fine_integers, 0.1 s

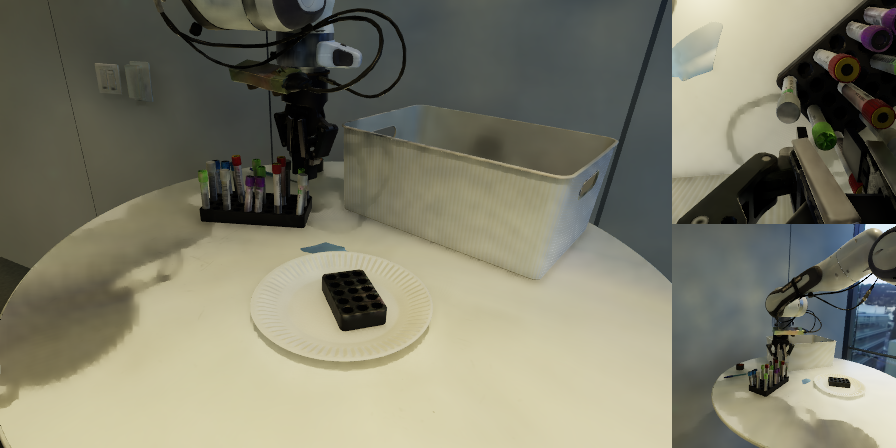R 610 -23 88, -1 0 -100, 41 91 0, 30. Camera -57 -355 346, 83 34 -44, 39 -92 3
60984,-2313,8814,-6549,-30644,-25,3045

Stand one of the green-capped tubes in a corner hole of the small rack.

60534,-2281,8375,-6559,-30693,-88,3044
